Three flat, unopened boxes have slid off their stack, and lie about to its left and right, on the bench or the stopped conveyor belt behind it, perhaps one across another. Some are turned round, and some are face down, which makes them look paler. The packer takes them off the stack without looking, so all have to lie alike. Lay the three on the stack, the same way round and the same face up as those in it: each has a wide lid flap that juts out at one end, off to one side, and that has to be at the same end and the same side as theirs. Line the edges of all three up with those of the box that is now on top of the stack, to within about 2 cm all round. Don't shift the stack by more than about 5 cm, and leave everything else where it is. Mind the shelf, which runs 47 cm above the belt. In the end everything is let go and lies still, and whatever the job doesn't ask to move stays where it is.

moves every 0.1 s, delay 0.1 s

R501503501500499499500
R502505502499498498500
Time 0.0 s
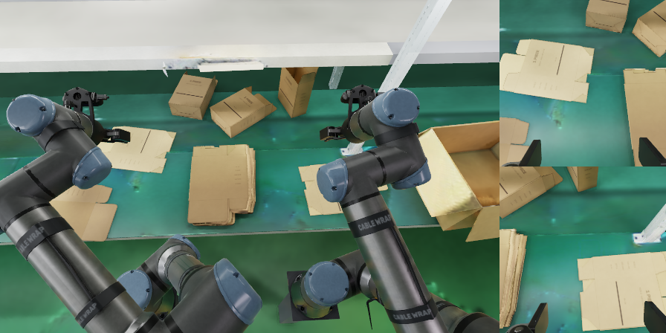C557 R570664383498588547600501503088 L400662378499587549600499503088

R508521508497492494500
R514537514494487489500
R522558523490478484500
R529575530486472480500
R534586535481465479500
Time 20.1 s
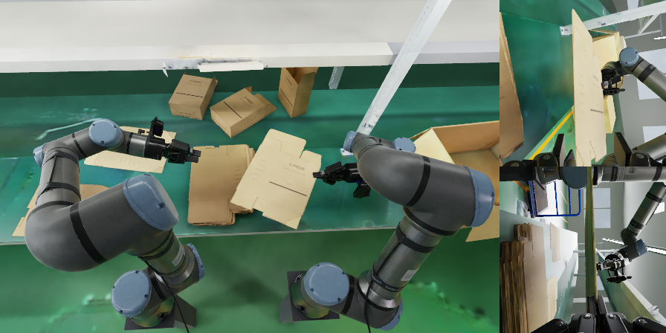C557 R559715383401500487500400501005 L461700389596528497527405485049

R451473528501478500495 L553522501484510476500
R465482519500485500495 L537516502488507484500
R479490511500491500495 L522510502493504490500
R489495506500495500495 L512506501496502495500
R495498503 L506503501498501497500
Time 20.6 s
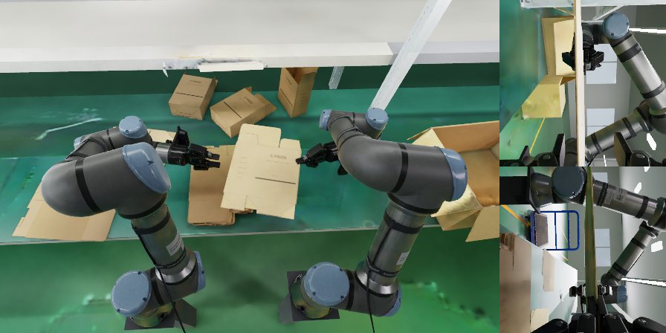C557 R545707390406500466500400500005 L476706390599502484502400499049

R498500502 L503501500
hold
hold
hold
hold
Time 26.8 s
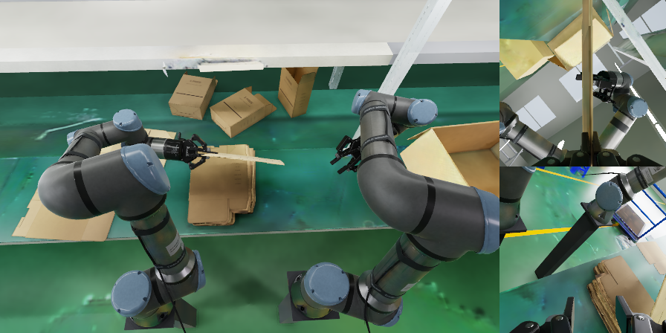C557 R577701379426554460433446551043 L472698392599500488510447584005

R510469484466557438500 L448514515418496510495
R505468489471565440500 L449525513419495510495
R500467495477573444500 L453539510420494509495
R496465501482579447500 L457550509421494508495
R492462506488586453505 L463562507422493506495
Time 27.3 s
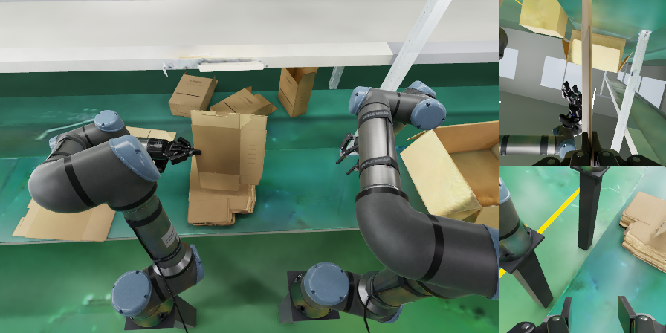C557 R580693374449580470453503588046 L456704396600500494506537593005

R489459510494592457505 L468571507424493505495
R487455513499597464506 L474580508426493503495
R484451515504602469506 L479586509429494502495
R482448517509606476500 L484587509435494502495
R481445518513609482500 L488586509441495502495
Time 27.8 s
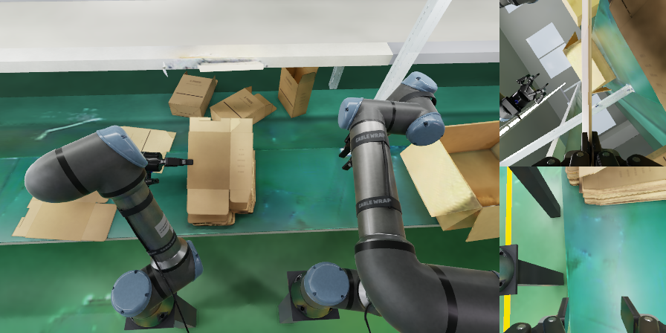C557 R578686376466593490509514599052 L448724398600500500500589546005

R480442519517612490500 L492575507455496503495
R479439520522614497500 L495564506468497503495
R479439520525611503500 L497550504480498504495
R480439519528606509500 L498539502489498504495
R482446517527592511500 L499527501494499504495
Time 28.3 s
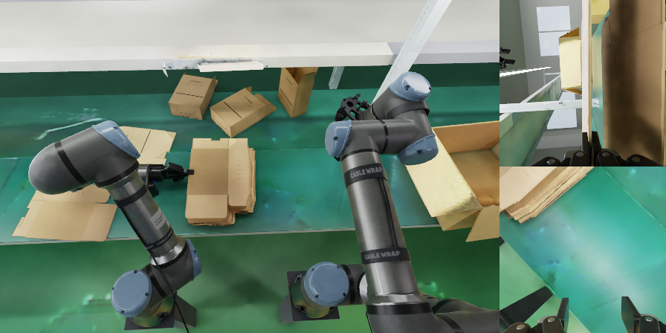C557 R574677379483597517570500571052 L445745400600503504497600504005

R485452515525578512500 L499518500497499503495
R488460512522563512500 L499510500
R491469509518547511500 L500506500
R494478506513532509500 L500503500
R497488504508518506500
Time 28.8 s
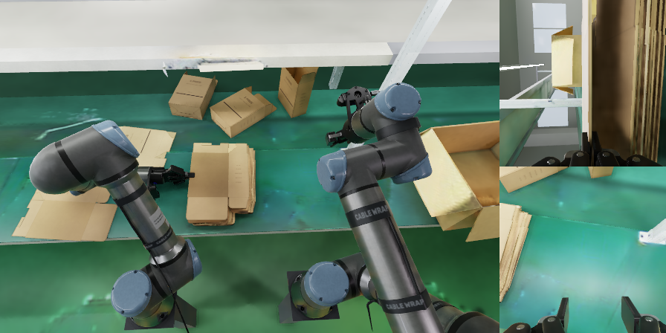C557 R571666382496591542599497516052 L445750401600505504495600500005

R499494502504509503500
R500497501502504502500
hold
hold
hold
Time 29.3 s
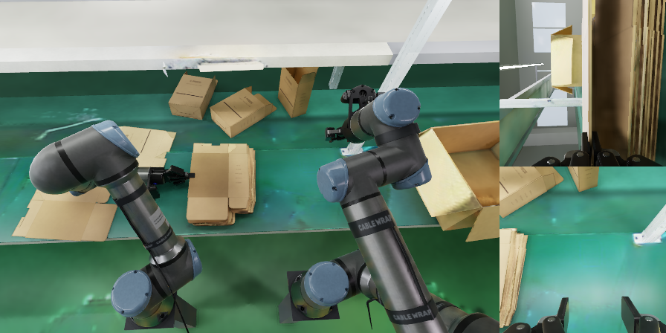C557 R570664383497588547600501504052 L445751401600506504494600499005

hold
hold
hold
hold
L500500500500500501514
L500500500500500503512
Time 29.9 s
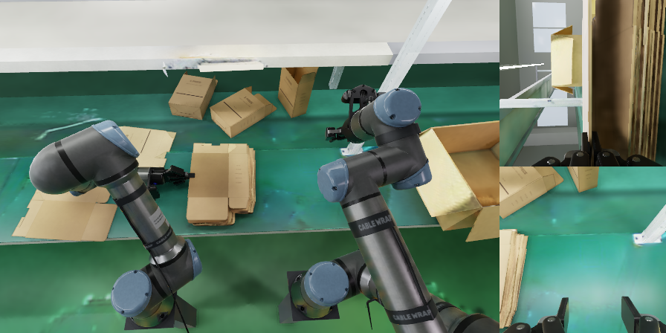C557 R570664383497588547600501504052 L445751400600506504494600499005

L500501501500500508517
L500501501500500513517
L500501501500500517512
L500501500500500520509
L498501500500500521506
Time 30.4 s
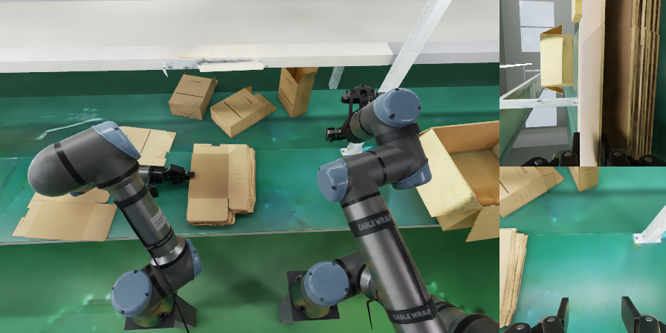C557 R570664383497589546600501504052 L445751401599515504485599499022

L497501501500500521505
L486500501500500517500
L477500501500500513500
L467491500501500508500
L460482500501500505500
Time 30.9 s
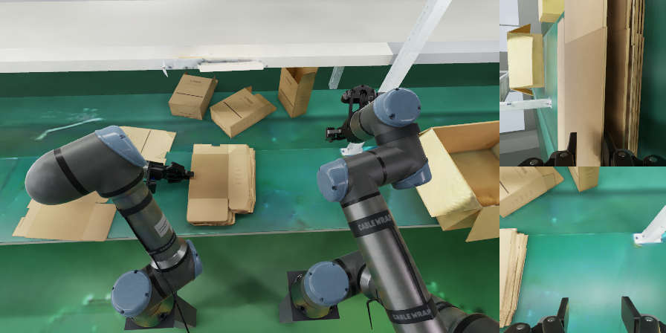C557 R570664383497589546600501504052 L442751401594533504467594498027

L464477500
L471475500
L481480500
L489487500
L494492500
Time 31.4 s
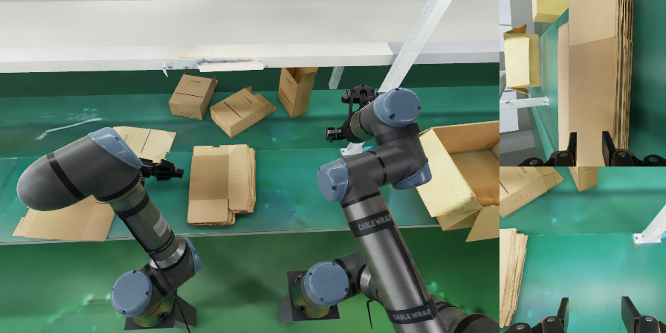C557 R570664383497588547600501504052 L433746400593536504464593498027

L497496501
L498497501
L499498501
hold
hold
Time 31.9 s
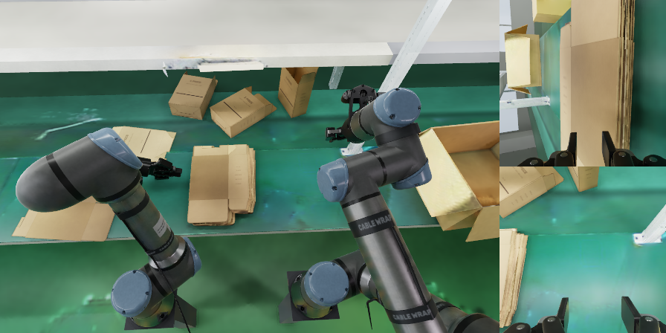C557 R570664383497588547600501504052 L432744400593536504464593499027

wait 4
L497501499499500500500
L495501499498499501500
L478503499493496507508
L461504498488493512508
L437506498481488519518
L418508496476484525518
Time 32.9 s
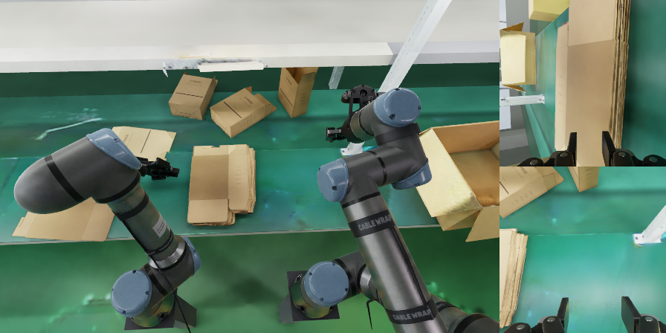C557 R570664383497588547600501504052 L426745400591542505459591491033

L404509496472480529521
L395510496469477531520
L391511495468475532522
L388511495467473533520
L387511495467472533523
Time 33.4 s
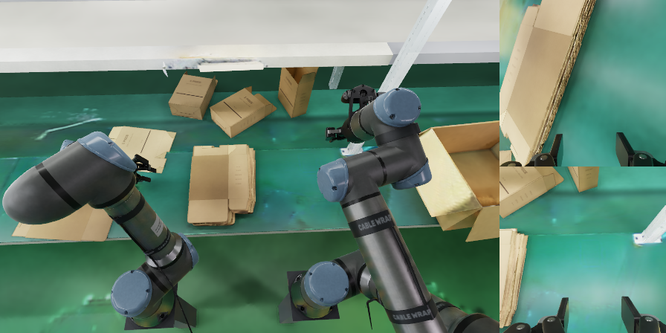C557 R570664383497588547600501504052 L397748398573568505441567455054

L386510495467470533521
L386509496469468534521
L386510495470466534519
L386509495474464534515
L386509494477462535513
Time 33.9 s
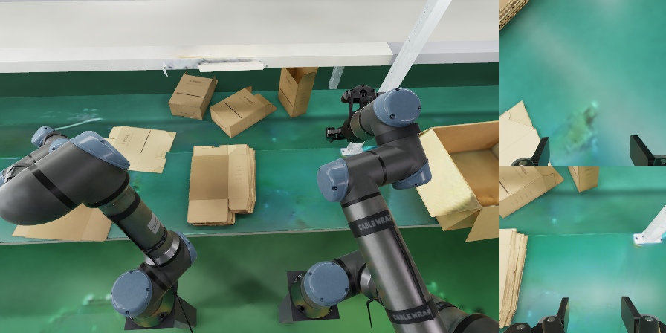C557 R570664383497588547600501504052 L366751396548588497443529423079

L386510494482462535506
L386510493486462536500
L394513492490464534500
L401515492493467532500
L424523493496475525500
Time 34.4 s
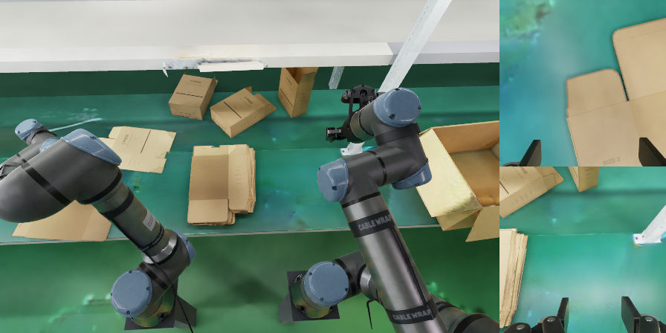C557 R570664383497588547600501504052 L330754392513599491477494403088

L444531495498481518500
L466535497499489511500
L482538497499493506500
L491531498499497503500
L496524498
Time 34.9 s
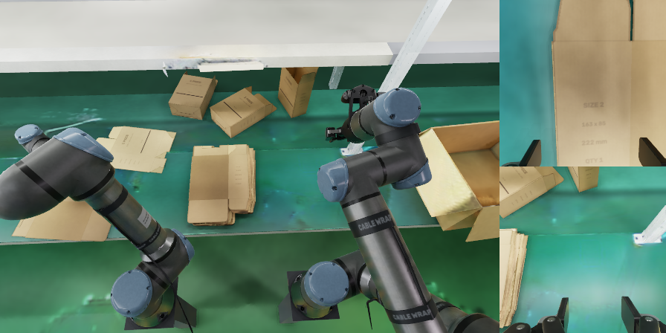C557 R570664383497588547600501504052 L316762391500599490493490401088

L499515498
L500510499
L501506499
L501504499
L501503499
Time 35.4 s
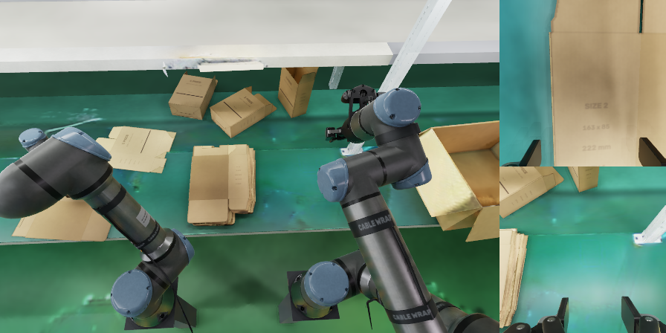C557 R570664383497588547600501504052 L316766391499599489494489401088

L501503499
L501502499
hold
hold
hold
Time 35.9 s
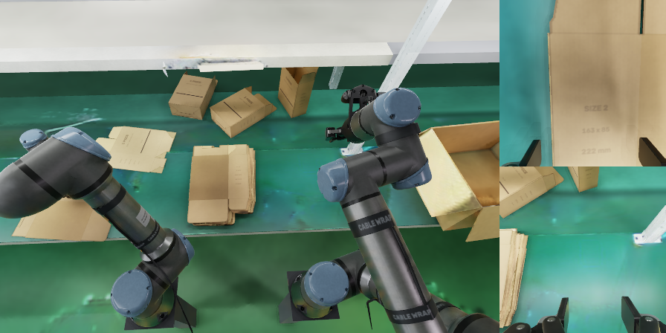C557 R570664383497588547600501504052 L316767391499599489494489401088

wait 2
L500503501
L500508501
L500509501
L500509501
L500506501
L501504501
L501502501
hold
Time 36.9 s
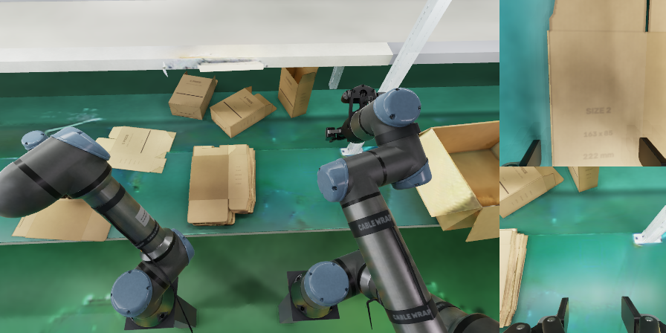C557 R570664383497588547600501504052 L316769391499599489494489401088

hold
L501501500
hold
hold
hold
hold
hold
L499500500
hold
hold
hold
hold
hold
L499500500
L499501500
hold
hold
hold
hold
hold
hold
L501501500
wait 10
L500501500
hold
hold
hold
hold
hold
L499500500
L499501500
hold
hold
hold
hold
hold
L500501500
hold
hold
hold
hold
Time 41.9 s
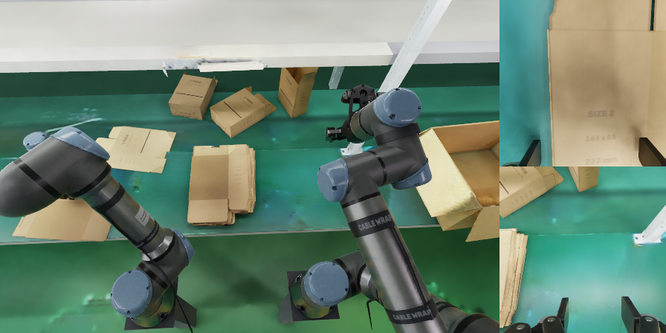C557 R570664383497588547600501504052 L316771391499599489494489401088

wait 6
L501499500
L501497500
L500497499
L500497498
L500498495
L499498492
L499498488
L499498484
L499498481
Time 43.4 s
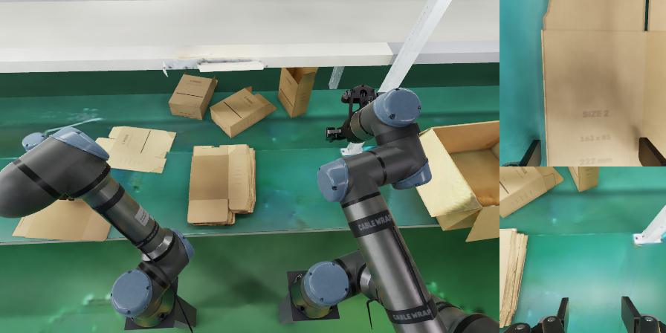C557 R570664383497588547600501504052 L316770389499599489494489401088

L498498478
L498498477
L498498476
L498498476
L498498477
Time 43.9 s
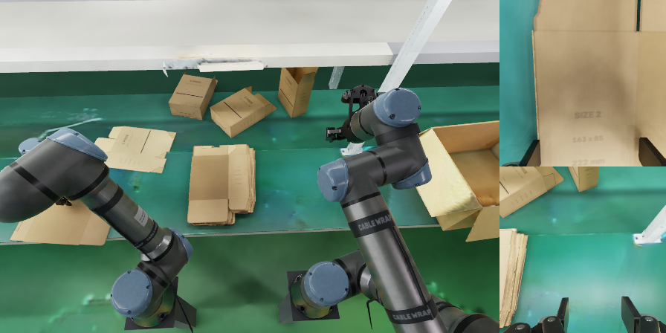C557 R570664383497588547600501504052 L315770383499599489494489401088

L498498480
L498498482
L499498487
L499499490
L500498495
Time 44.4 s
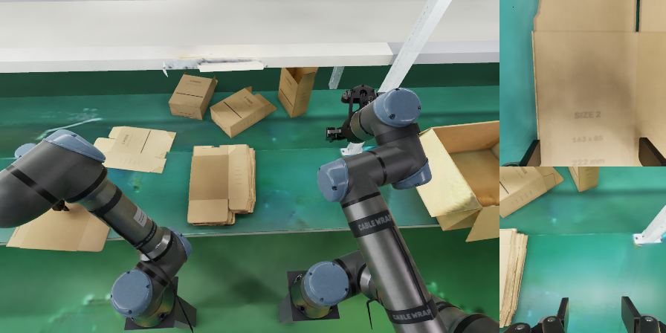C557 R570664383497588547600501504052 L315770377499599489494489401088

L500497500
L501490503
L501485506
L501475507
L501468507
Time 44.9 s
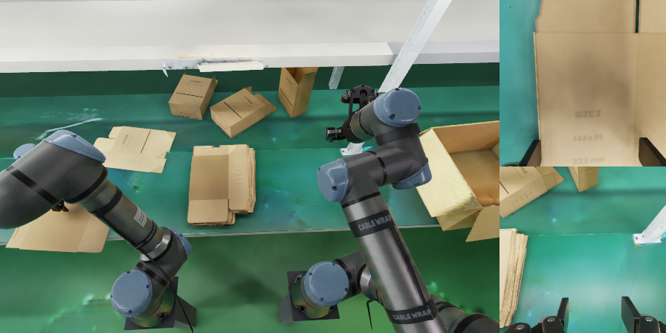C557 R570664383497588547600501504052 L315768377499599489494489401088

L500467505
L500468503
L500476502
L500483501
L500489501
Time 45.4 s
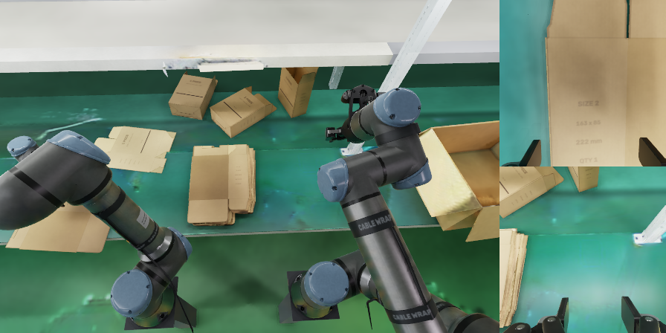C557 R570664383497588547600501504052 L315761378499599489494489401088

L501493501
L501496501
hold
hold
hold
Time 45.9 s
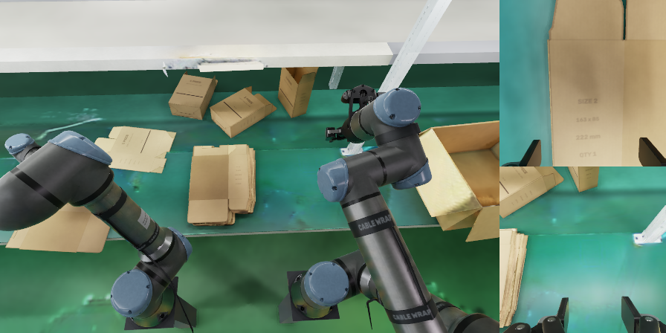C557 R570664383497588547600501504052 L315758379499599489494489401088

L500502500
L500502500
L499502500
L500502499
L500502499
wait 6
L500499498501500499500
L501499497502500498500
L503498486509502493494
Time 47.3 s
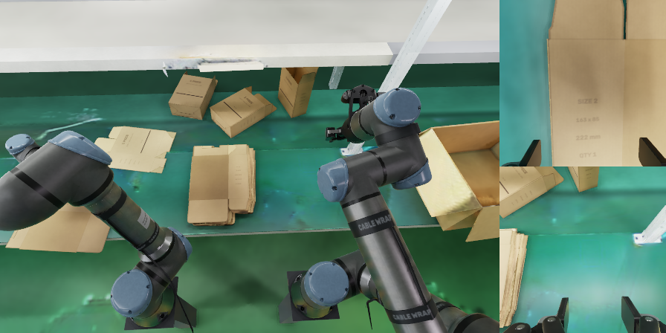C557 R570664383497588547600501504052 L315759378499599489494489401088

L505495476515503489494
L508490463525506484485
L511485453533508481485
L513482446540510481481
L514479442545512481483
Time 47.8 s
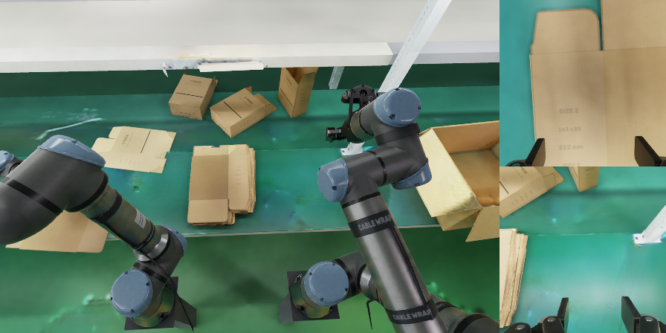C557 R570664383497588547600501504052 L317758370512599507489508401078

L513480439548511484481
L511482437549509485483
L506485435549504487481
L502488433549499488483
L496493433548492489482
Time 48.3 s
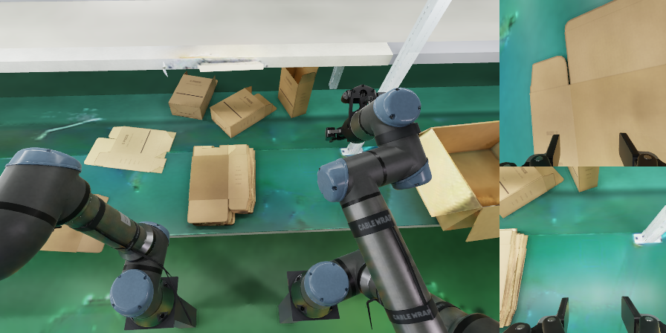C557 R570664383497588547600501504052 L322753349533578553486560421056

L493497432547486489484
L491506436546481491489
L490514439545478492490
L492525447545478496500
L494535455545478499500
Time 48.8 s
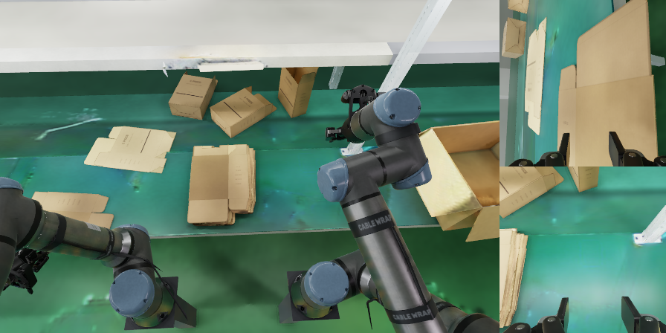C557 R570664383497588547600501504052 L321754331529544585501589454039

L495539465541479504500
L496540473536481506500
L496532481527485507500
L497524487518489505500
L498515493511493504500
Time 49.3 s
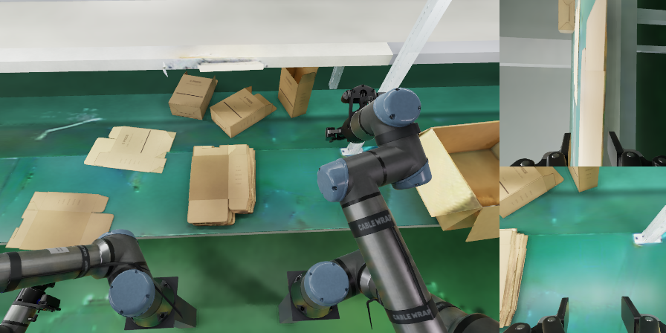C557 R570664383497588547600501504052 L320764321510507599503600493038

L498508496506496502500
L498504498503498501500
L499502499
hold
hold
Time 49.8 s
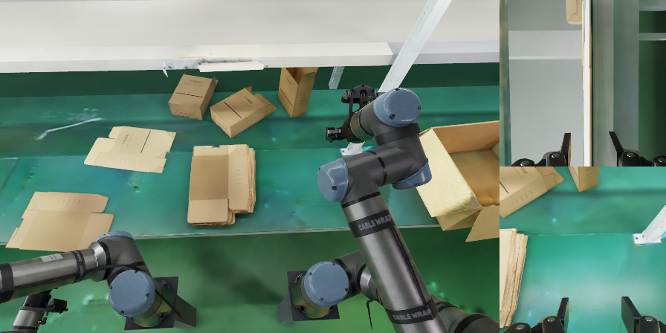C557 R570664383497588547600501504052 L320767320505500600500600500038

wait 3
L500500502
L500500505
L501500514500500500490
L502500524500500500490
L503500530500500500489
L504499534
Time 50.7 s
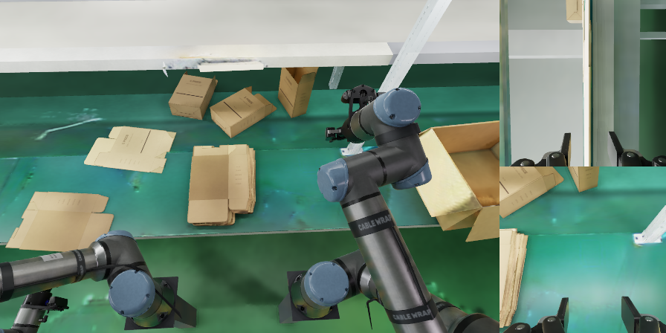C557 R570664383497588547600501504052 L320768322505499600500600500034

L503499529500500501471
L503499523500500501473
L502499515500500501473
L502499509499500500474
L501499505499500500488
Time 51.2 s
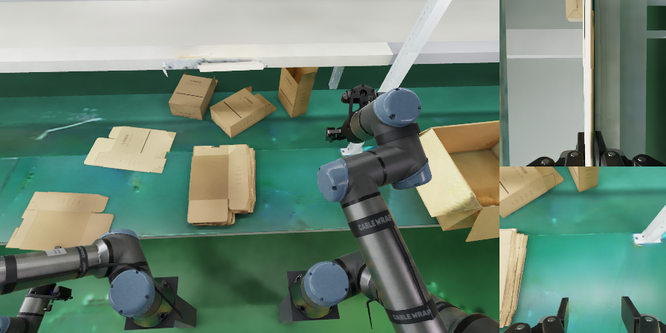C557 R570664383497588547600501504052 L320767330505499600500600501005

L501499503499500500495
L501498502500500500495
L501496501500500500495
L501487501
L501478501
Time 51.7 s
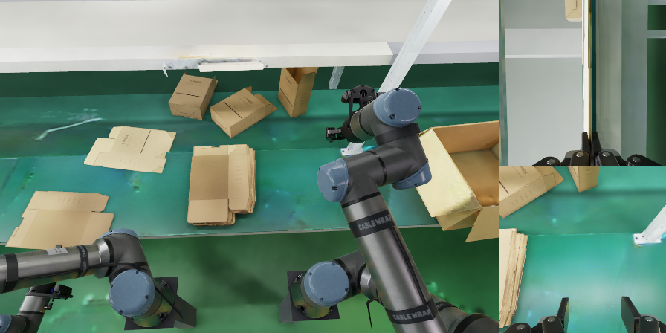C557 R570664383497588547600501504052 L320767331504500600500600500005

L500470500
L500465500
L500470500
L501477500
L501485500
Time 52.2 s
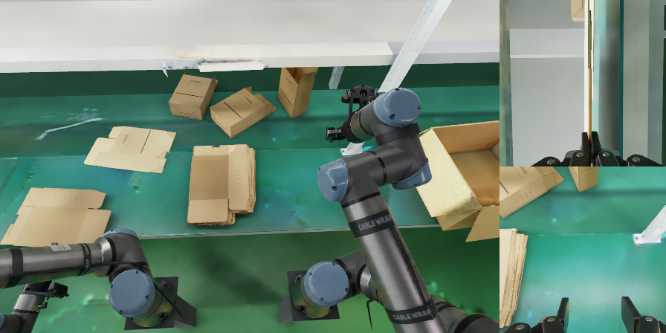C557 R570664383497588547600501504052 L320758331504500600500600500005

L501491500
L500495500
L500498500
hold
hold
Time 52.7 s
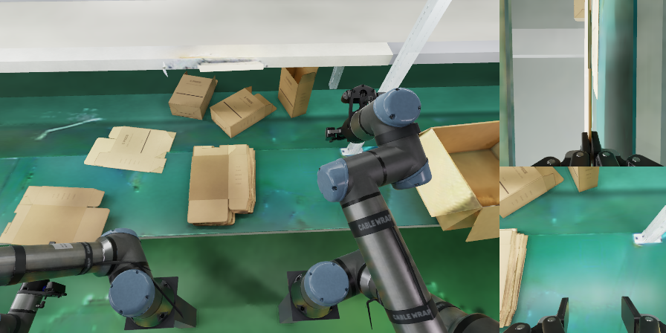C557 R570664383497588547600501504052 L320756331504500600500600500005

hold
L502499501500501500495
L504499503500502501495
L519495512500507501495
L533492521500512502495
L553487532500520502495
L569483540501526503495
L581480545501531502495
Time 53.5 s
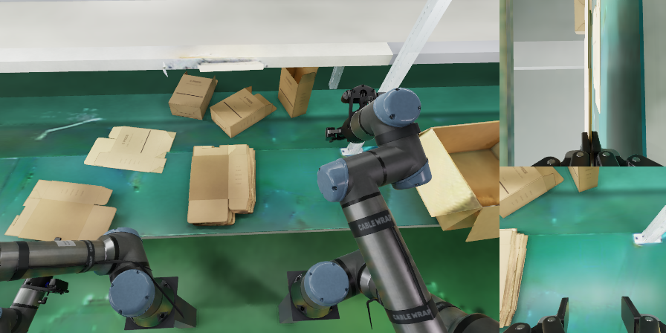C557 R570664383497588547600501504052 L327754336514500599499600500005

L588479547501534502495
L592478548500536500495
L593479548499537499495
L594480548498538498495
L594481547498538497495
